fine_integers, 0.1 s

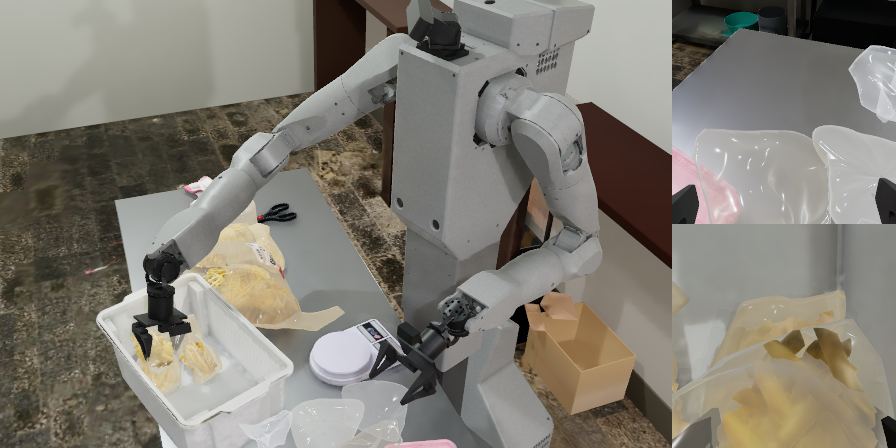R 723 -217 95, 26 23 -94, 97 -3 26, 67. L 448 252 183, 93 1 -37, 1 -100 -1, 89. Base. Head -42 63. Camera 1209 1013 1315, -52 -64 -56, -77 63 0
72337,-21703,9500,21768,21699,5516,6742,44771,25187,18285,-25875,-30,-17613,8898,0,0,0,-7309,11006

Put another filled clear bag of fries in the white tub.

72397,-21676,8912,21778,21693,5509,6451,44771,25187,18284,-25875,-30,-17613,8898,-14,1,-1,-7300,11011
